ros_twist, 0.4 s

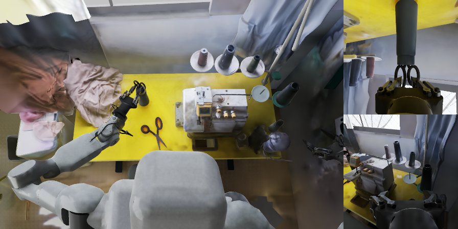R 290 -575 370, 71 39 -58, 48 -88 -1, 89. L 565 144 201, 89 -42 -17, 42 91 -1, 26. Camera 25 -30 1363, 32 1 -95, 2 -100 0

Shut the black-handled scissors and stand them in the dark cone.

right_twist: {linear: {x: 0.000, y: 0.000, z: 0.000}, angular: {x: 0.00, y: 0.00, z: 0.00}}
right_gripper: {position: 0.089}
left_twist: {linear: {x: 0.000, y: -0.001, z: 0.000}, angular: {x: -0.01, y: 0.00, z: 0.00}}
left_gripper: {position: 0.026}
